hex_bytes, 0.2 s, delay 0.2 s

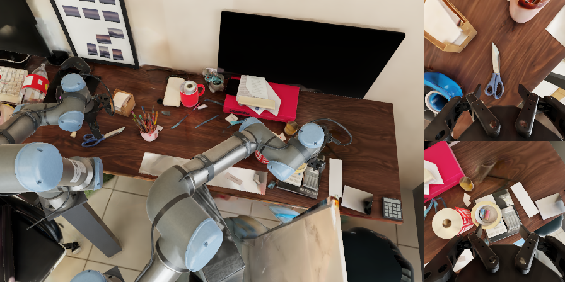R 356 1184 608, 18 96 21, 76 -1 -65, 88. L -479 1247 788, 0 100 0, 43 0 -90, 88. Camera 1326, 0 86 51, 100 0 0

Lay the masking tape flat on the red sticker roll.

7FE8057F180080080003380080080080080080004F
